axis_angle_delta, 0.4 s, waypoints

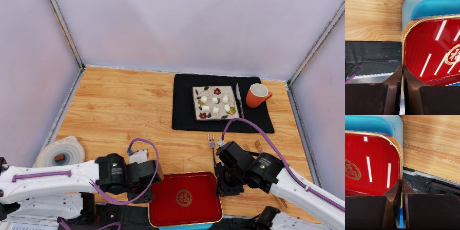R 94 -141 108, 13 28 -95, 16 -95 -25, 3. L 55 93 108, 20 -23 -95, 16 -95 27, 3. Camera -110 20 847, 56 2 -83, 8 -100 3

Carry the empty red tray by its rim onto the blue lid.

right position: 0.0 0.2 -1.8; rotation: 0.49 0.55 -0.68 0.7; gripper: 0.0
left position: 0.1 -0.1 -1.7; rotation: -0.56 -0.69 -0.46 0.4; gripper: 0.0
